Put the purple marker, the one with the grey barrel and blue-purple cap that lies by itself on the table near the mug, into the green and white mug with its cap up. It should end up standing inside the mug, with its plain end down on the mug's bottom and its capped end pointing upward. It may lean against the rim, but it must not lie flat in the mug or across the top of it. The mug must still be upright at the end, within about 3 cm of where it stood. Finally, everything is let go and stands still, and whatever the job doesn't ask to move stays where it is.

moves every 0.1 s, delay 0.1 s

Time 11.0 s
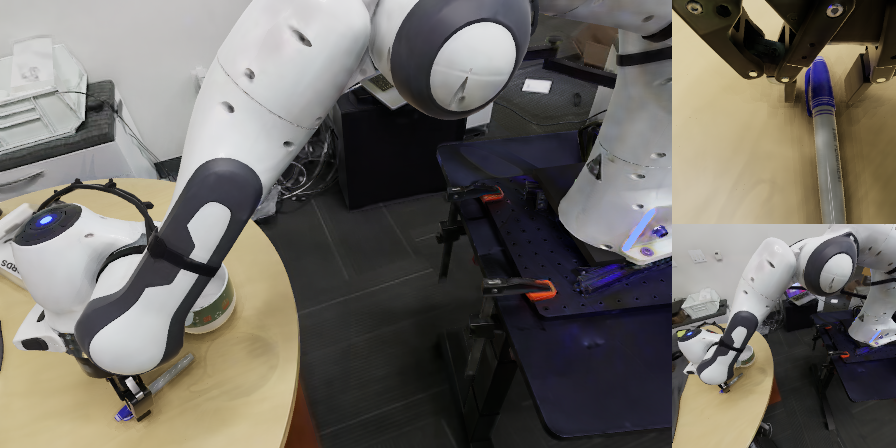C544 R407660322489599487574499433045e516539354

hold
hold
hold
hold
R499501500500500501460
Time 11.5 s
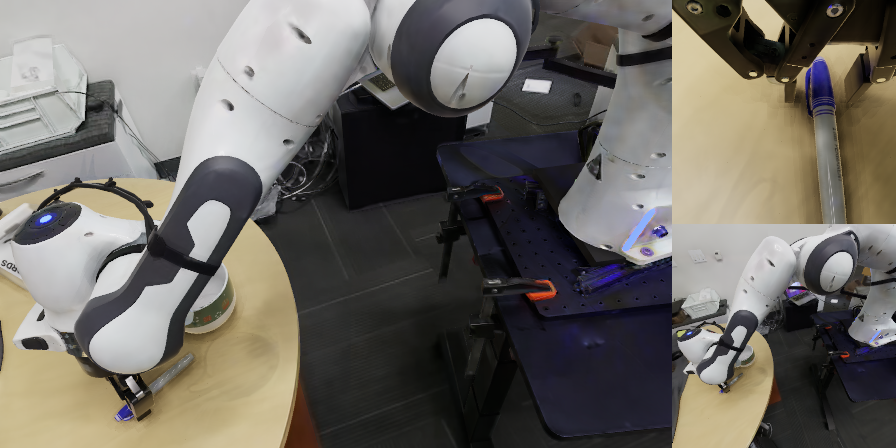C544 R407660322489599487574499433045e516539354

R499500500500500501460
R499500500500500501460
R498500499500500501469
R498500499500500501478
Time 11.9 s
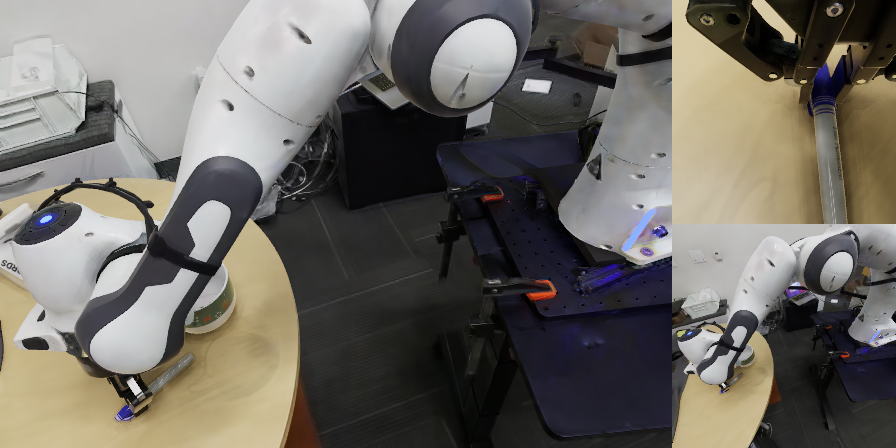C544 R408660322489599487574499433020e516539354

R498500499500500501483
R498500500500500501483
R498500500500500501483
hold
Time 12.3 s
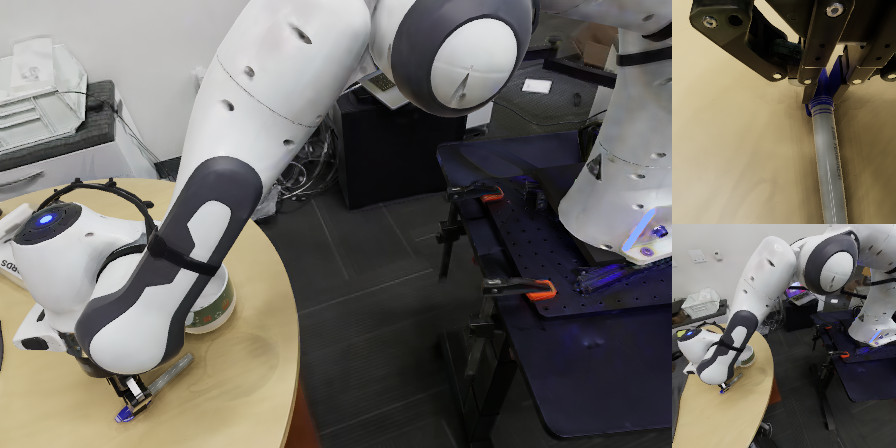C544 R407660322489599487574500433017e516539354

hold
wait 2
R500494500
R500487500
R501472500496497501490
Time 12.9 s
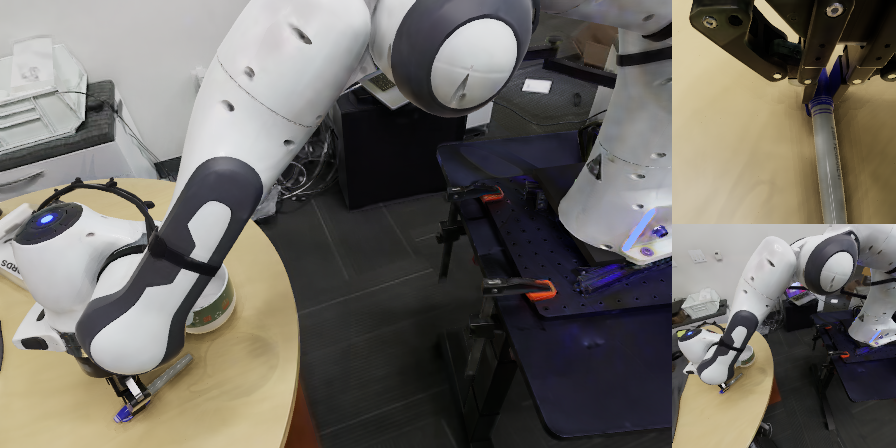C544 R407659322488598487574500433017e516537354

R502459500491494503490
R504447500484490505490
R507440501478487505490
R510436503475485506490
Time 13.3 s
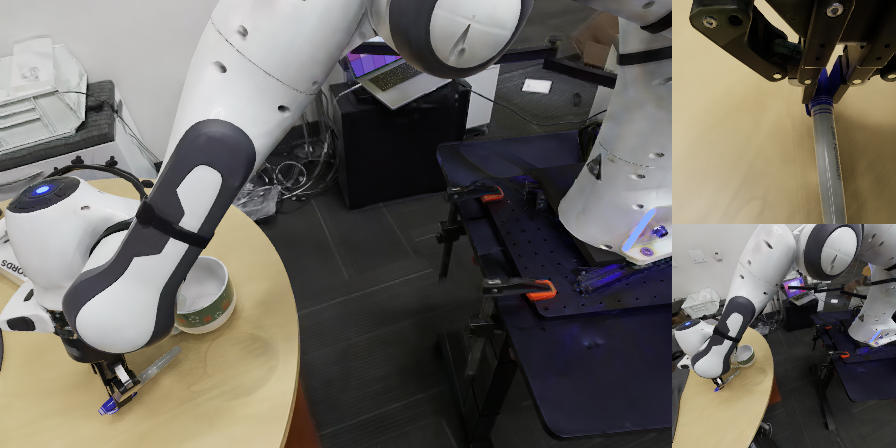C544 R405648321484596477578498437017e516529360

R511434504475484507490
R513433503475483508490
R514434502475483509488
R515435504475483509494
